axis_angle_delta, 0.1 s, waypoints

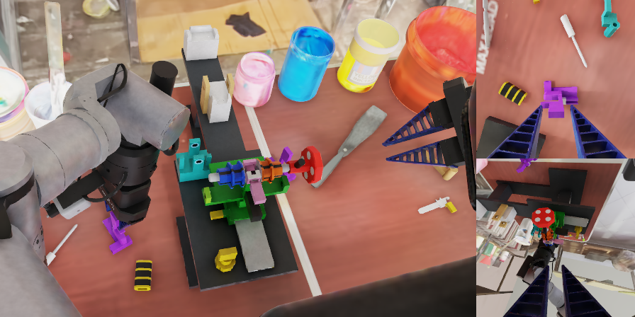R 297 -164 363, 25 63 -74, -96 8 -26, 19. L 410 205 89, -9 24 -97, 94 34 0, 41. Camera 38 198 856, 49 -26 -83, -28 -95 14

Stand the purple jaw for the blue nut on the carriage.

right position: 0.0 -0.1 0.0; rotation: -0.45 0.73 0.51 0.1; gripper: 2.0
left position: -0.1 -0.1 -0.1; rotation: 0.47 0.84 -0.28 0.4; gripper: 0.0
